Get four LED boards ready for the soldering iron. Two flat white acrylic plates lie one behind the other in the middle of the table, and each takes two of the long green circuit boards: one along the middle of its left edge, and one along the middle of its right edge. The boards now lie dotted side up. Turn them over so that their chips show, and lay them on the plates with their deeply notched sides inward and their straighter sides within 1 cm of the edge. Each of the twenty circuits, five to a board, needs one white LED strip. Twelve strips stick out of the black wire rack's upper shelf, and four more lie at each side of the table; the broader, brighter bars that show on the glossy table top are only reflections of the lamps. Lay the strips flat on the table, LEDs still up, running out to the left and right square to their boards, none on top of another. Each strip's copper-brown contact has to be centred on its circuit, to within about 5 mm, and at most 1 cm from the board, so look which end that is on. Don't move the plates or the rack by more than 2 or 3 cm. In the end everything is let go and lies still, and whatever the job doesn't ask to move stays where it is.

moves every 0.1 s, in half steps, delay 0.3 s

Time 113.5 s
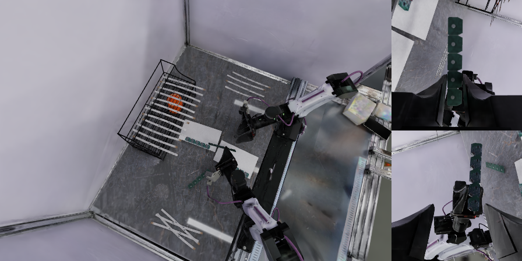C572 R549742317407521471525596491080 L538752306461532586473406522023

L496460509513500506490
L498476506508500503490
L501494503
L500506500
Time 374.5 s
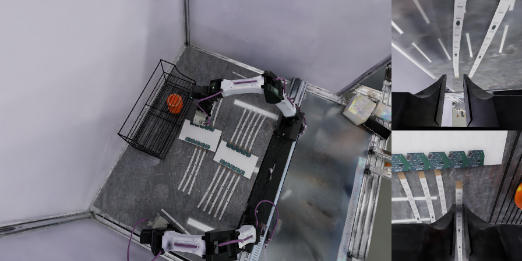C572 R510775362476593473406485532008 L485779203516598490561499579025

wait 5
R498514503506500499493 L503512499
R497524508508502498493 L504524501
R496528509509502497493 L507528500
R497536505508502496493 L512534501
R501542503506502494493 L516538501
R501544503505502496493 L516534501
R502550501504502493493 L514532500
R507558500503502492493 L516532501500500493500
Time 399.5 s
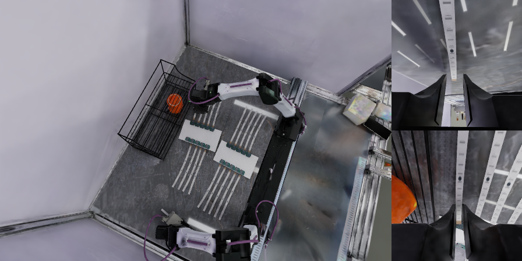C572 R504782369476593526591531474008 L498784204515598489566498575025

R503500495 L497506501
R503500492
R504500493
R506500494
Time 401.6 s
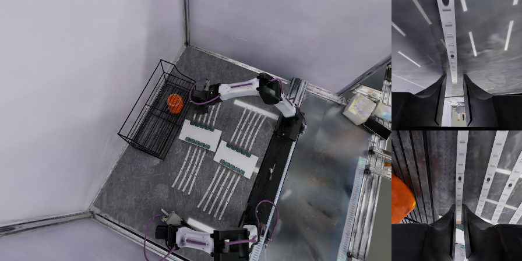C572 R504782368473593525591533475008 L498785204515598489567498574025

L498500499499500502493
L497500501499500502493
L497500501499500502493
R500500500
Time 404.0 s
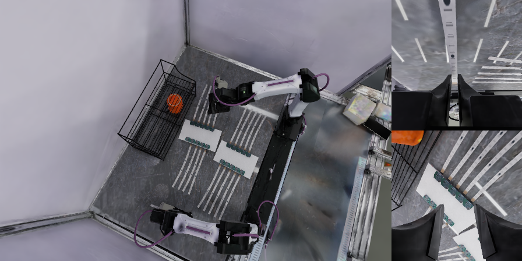C572 R525757359450583526585540534050 L495775226513599498535497593007

R528476490523472506505 L494498580508458498493
R531470487522468507507 L490498590510454499493
R530466484523466508507 L486500596511450502493
R526478486521470504500 L486500582511456502493
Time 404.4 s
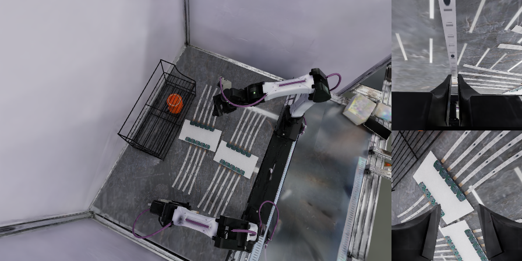C572 R532752356444579525577539551058 L494775237513599503517495598007

R530472484521468504507 L484500593511454502493
R531470480521464504506 L480500598512452503493
R528482483518468502505 L478500586509458504493
R533478479518466502507 L478500594511456505493
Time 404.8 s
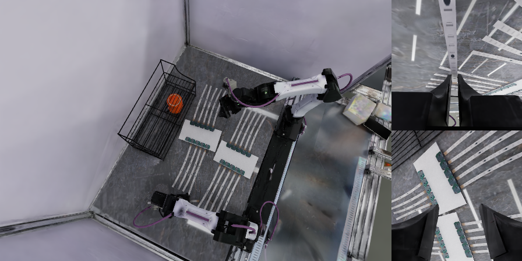C572 R537746354437574523566536565066 L494775247512599508498492600007

R537478477521462502507 L478498598511452505493
R534488477517468499500 L478498584511456505493
R531492480516472498500 L478498594512454503493
R523496484511476498500 L475498599512450503493
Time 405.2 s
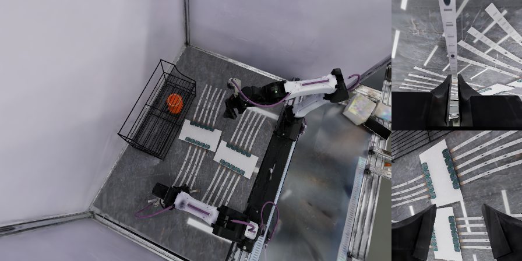C572 R542739352431569519554533577075 L493775258509599512480490597007

R517506485511480495500 L475498587511458505493
R511512488506486494500 L477498595511456505493
R504512491503492495500 L477498600511452505493
R500516493501494496500 L475498587511458505493
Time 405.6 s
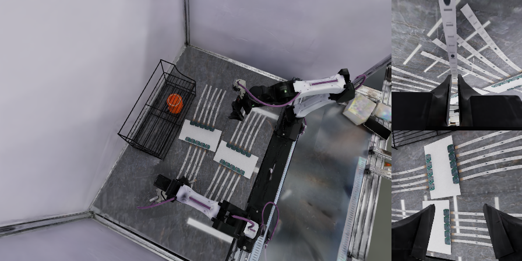C572 R547735350427566515543528586078 L492776269505599515461488591007

R500516493501496496500 L475498591511454505493
R499514494 L474498596511450505493
R497512493 L473496583511456505493
R497510493 L472496592510454507493
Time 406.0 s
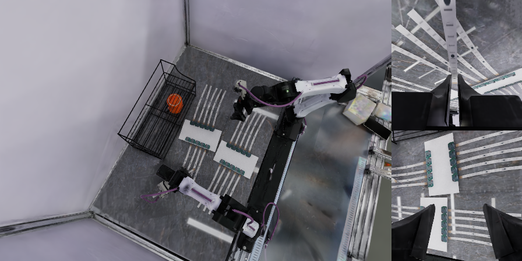C572 R548735350427567514540526588078 L491776280500598518446485582007

R496510495 L473496590510452507493
R497508498 L470496581509458508493
R496508499 L474498579509460508493
R496506499 L473498569507462507493
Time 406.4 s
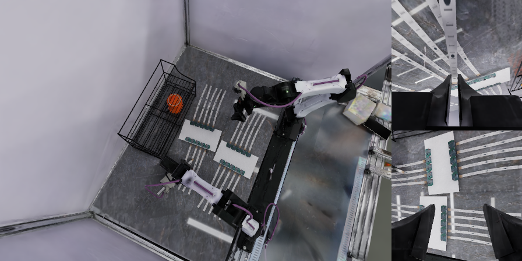C572 R548736349427567513539526588078 L491776291496598521431482570007

R497502501 L472496563507464507493
L474496557507468507493
R497496501 L478496550506474506493
R497496501 L478496543506478506493
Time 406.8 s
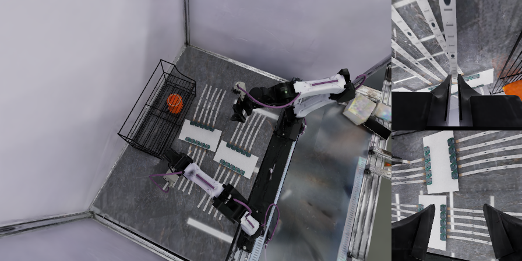C572 R548737349428568513539525589078 L489777301491597522420480557007

R497496501 L481496540506482506493
L484496535504484505493
L484496535504484505493
L483494537504486508493
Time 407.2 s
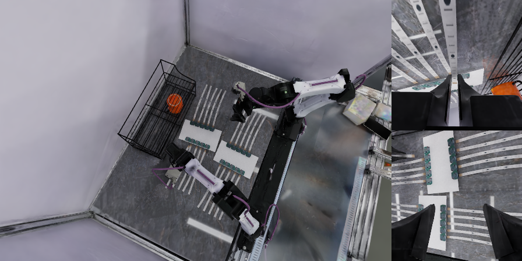C572 R548737349428568513539525589078 L488777306488597523415478548007

L487496530503488507493
L489496524503490507493
L488496521503494507493
L486496517503496507493
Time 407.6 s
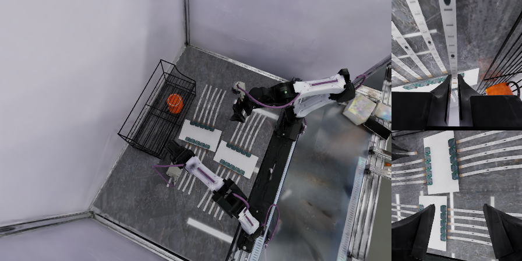C572 R548737349428568513539525589078 L487777309487596523412478543007

L486496517503496507493
L488496518504496505493
L489496517504498505500
L495498511
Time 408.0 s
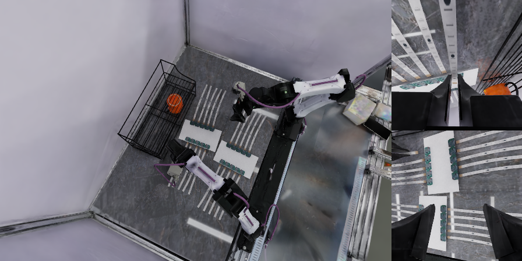C572 R548737349428568513539525589078 L487777310486596522411478541004

L497498505
L500500500
R500500500 L500500500
hold
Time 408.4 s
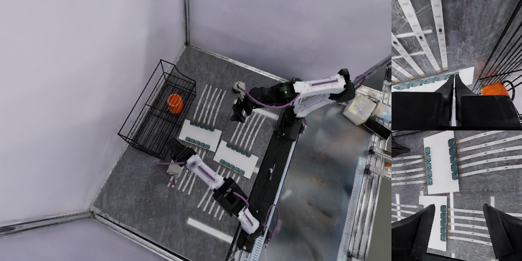C572 R548737349428568513539525589078 L486777312483596523411475539000

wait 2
L501498498
L500496500
L500494500
L500494500
L502498497
L505502496
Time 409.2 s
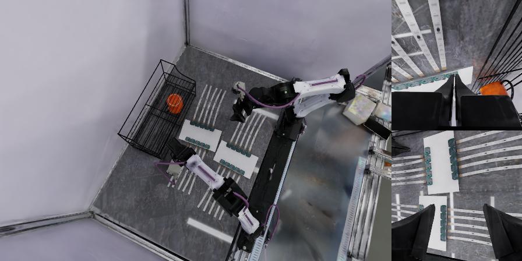C572 R548737349428568513539525589078 L486776313483596524412474539000

L506504494
L506504494
L506502494
L505502496
L502502497
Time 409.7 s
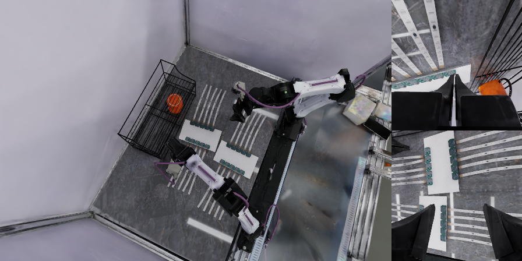C572 R547737349428568513539525589078 L485775313482595524412473539000

hold
hold
hold
R500498500
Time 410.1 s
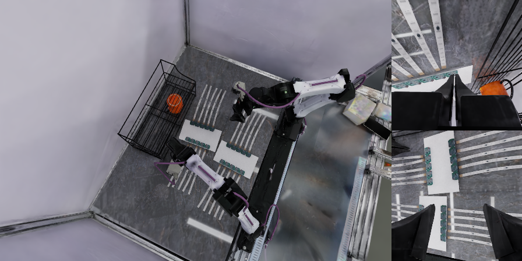C572 R547737349428568513539525589078 L486776312483596523411475539000

R500496500
R500494500
R500494500
R500494500
R500494500
R500494500
R500494500
R500494500
R500494500
R500494500
R497494501
R497494501
R497496501
hold
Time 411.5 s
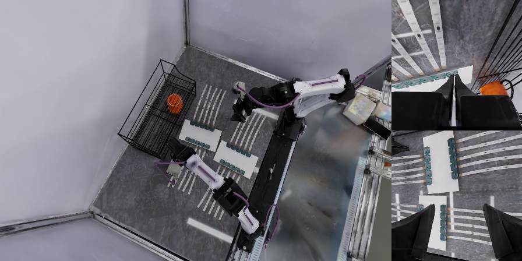C572 R548737349428568513539525589078 L486776312483596523411475539000

hold
hold
L494500487499500497500
L492498473497500493500
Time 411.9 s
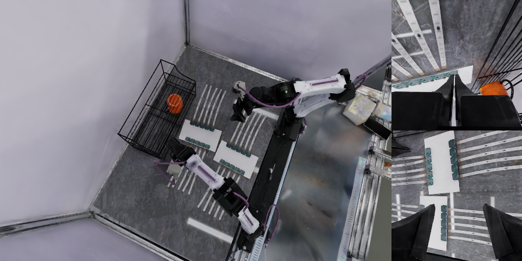C572 R547736349427568513539525589078 L486776312483596523411475539000

L482498447496502485500
L475498423493504478500
L474498420491504477500
L482500418491506474514
L497502428491508474505
L505500436492510476500
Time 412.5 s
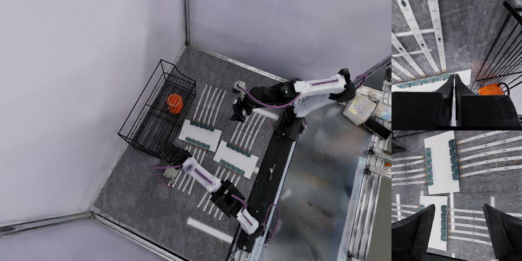C572 R547736349427568513539525589078 L482775306487597522410480539000

L510500446494510477500
L511500459495508482500
L511506466496506485526
L513512473494506487526
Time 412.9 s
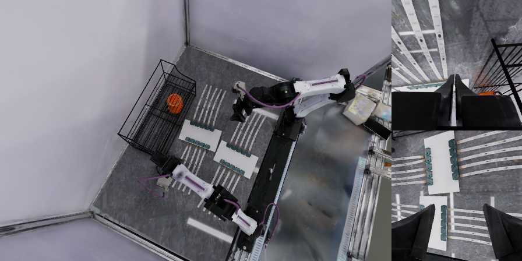C572 R547736349428568513539525589078 L477775296496598518409489540000

L510512478496504488519
L506512477498502489500
L504510476499502490500
L503508478498502492500
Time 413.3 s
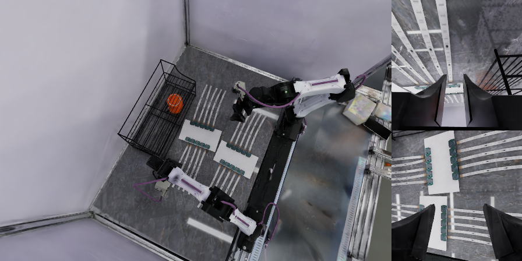C572 R547736349428568513539525589078 L477776292502599516409495542025

L503510478498502492500
L505508482498502492500
L506504487498502492500
L507500490500502493500
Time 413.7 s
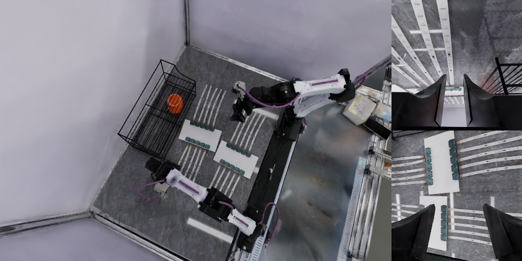C572 R547736349428568513539525589078 L476778289504599516409497542025

L507496493
L510496492
L508498491
L507498493
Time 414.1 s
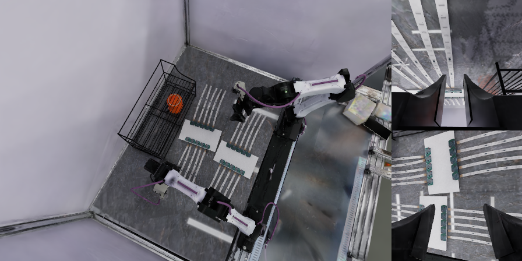C572 R547736349428568513539525589078 L476779288506599515410499543025

L503498495
hold
hold
hold
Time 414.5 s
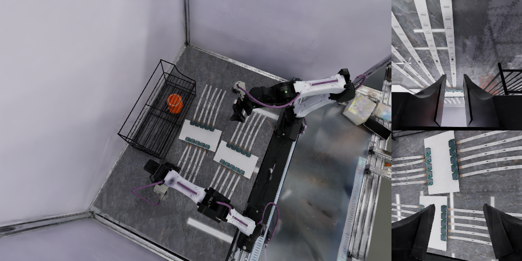C572 R547736349428568513539525589078 L477779287508599515410501543025

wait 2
L500512500
L501520498
L499526497
L502532497
L504532493
L507536493
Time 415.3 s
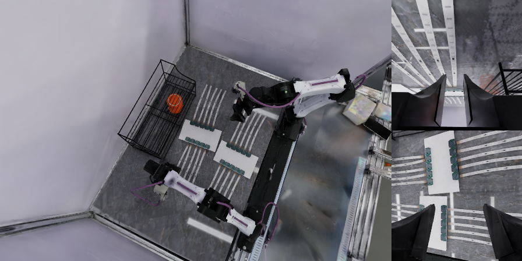C572 R547736349428568513539525589078 L476779287508598515410501543025

L506536494
L506536494
L506534494
L507532493
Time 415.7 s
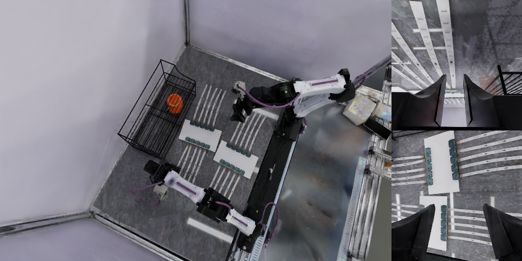C572 R547736349428568513539525589078 L476781288507598516410500543025

L508528496
L509524494
L509522494
L509522494
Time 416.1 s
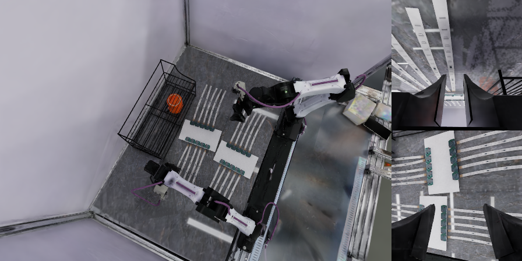C572 R547736349428568513539525589078 L476783288507598516410500543025

L509520494
L509520494
L507516493
L504510498
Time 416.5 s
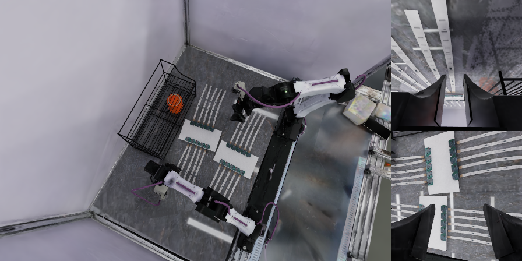C572 R547736349428568513539525589078 L476784288507598516410500543025

L498504499
L500504500
L501504498
L501504498
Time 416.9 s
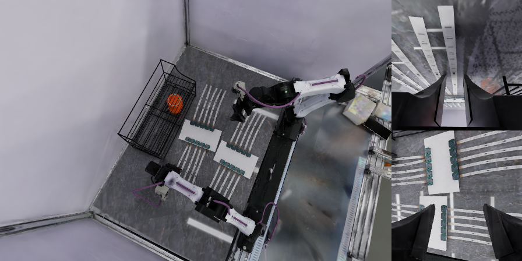C572 R547736349428568513539525589078 L477785287509598516410501543025

L501504498
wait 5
L501502498500498500474
L501502498500498500474
L505502496498498499484
L507500493495500497492
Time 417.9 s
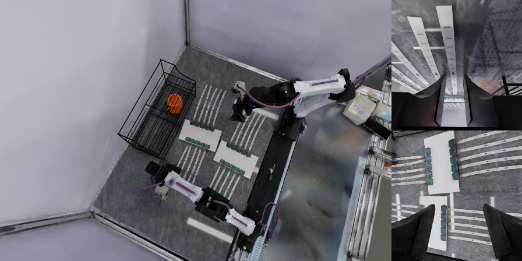C572 R547736349428568513539525589078 L477785287508598516410500543021

L507500493495500497492
L507500493494500498492
L507500493
L507500493
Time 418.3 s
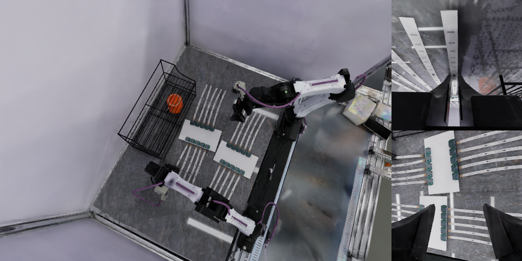C572 R547736349428568513539525589078 L476785288507598518410499543008

L507500493
L508500491
L506484492
L503470492
L508460510496496502492
L511452527498494506492
L509448544502494511492
L509442552504494515492
L503440553507496514492
L498440547509494516492
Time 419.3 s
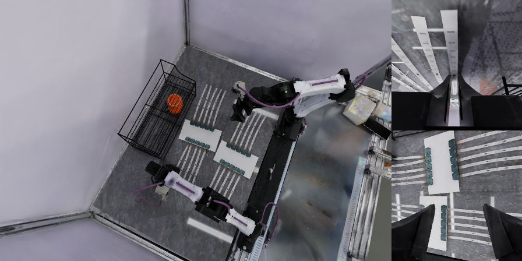C572 R547736349428568513539525589078 L477785287509599515409502542008

L494442544512494515492
L495442547514496514492
L495442550514496514492
L496442553516496516492
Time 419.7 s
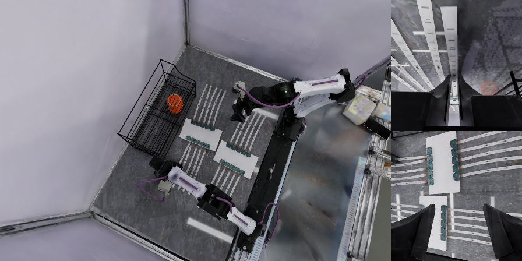C572 R547736349428568513539525589078 L480785291507599511409502541008

L497442555516496516492
L497442555516500516492
L496444553516500516492
L496444553517502514492
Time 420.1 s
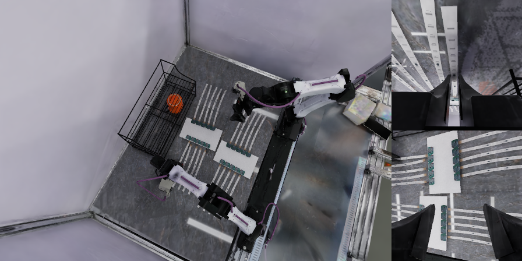C572 R547736349428568513539525589078 L480784292506599510408501538008

L495444550517502514492
L495444550517502514492
L495444550517502514492
L495448547517502514492
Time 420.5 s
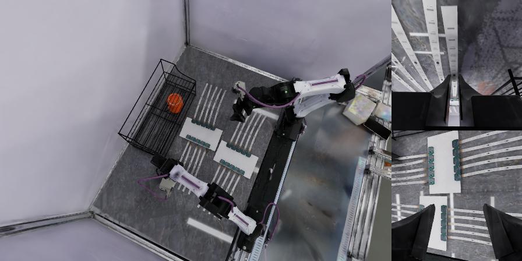C572 R547736349428568513539525589078 L480784292505599510407501537008

L493458536516502508492
L488476511509498504492
L483496489
L483504482
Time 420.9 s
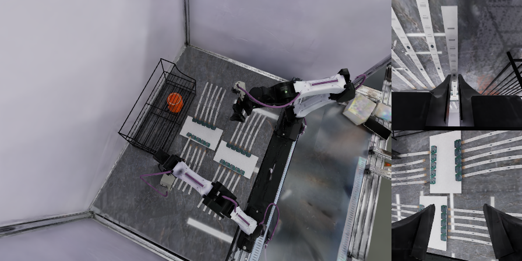C572 R547736349428568513539525589078 L482779298499599514408494540008

L484504484
L491504489
L499504497
L503504502
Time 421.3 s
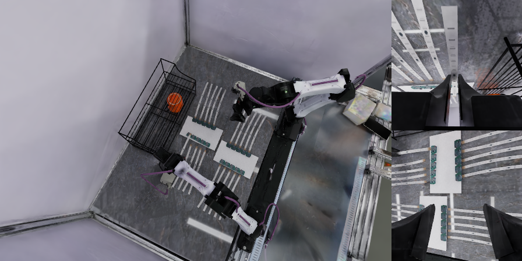C572 R547736349428568513539525589078 L481777300498599517408492539008

L503504502
L504504501
L506508499
L507510497
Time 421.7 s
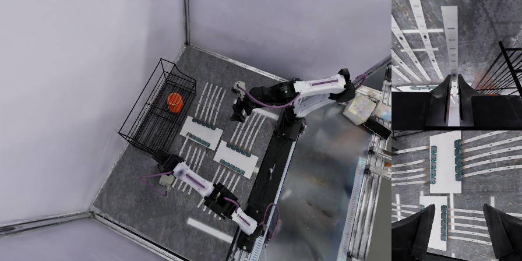C572 R547736349428568513539525589078 L479777299498598517408491538008

L505510496
L505510496
L502510497
L504508498
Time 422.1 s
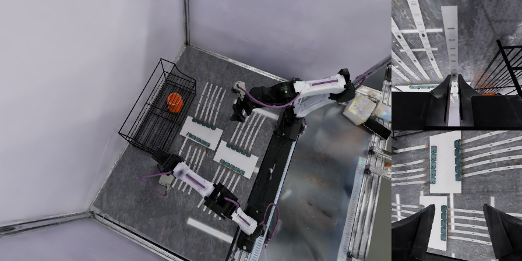C572 R547736349428568513539525589078 L479776299497598518408491538008

L502508497
L499510487
L494512477
L489516459
L485520447
L485520444501500498492
L484514456
L488508471504502505492
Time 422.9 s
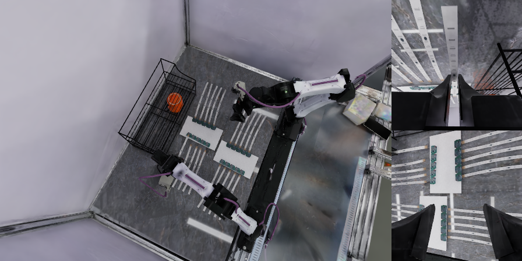C572 R547736349428568513539525589078 L479777297498599517407492537008

L494500484504504505492
L497500493506504506492
L496500499506504506492
L496502499506504506492
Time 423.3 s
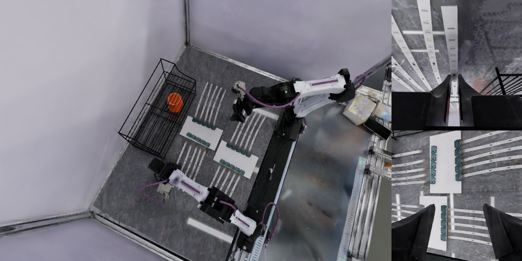C572 R547736349428568513539525589078 L477782289500599515407495535008

L498500503506502506492
L501502506505502503492
L503500507
L503498509
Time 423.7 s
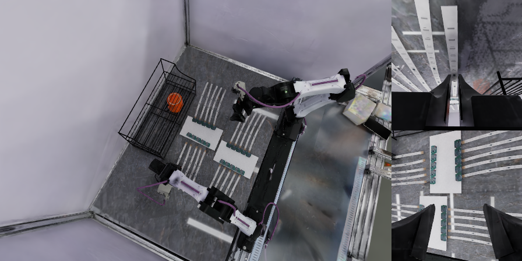C572 R547736349428568513539525589078 L477784289500599515407494536008

L503498507
L501498506
L501498503
L502496504
L502498504
L502498504
L502496501
L501494503
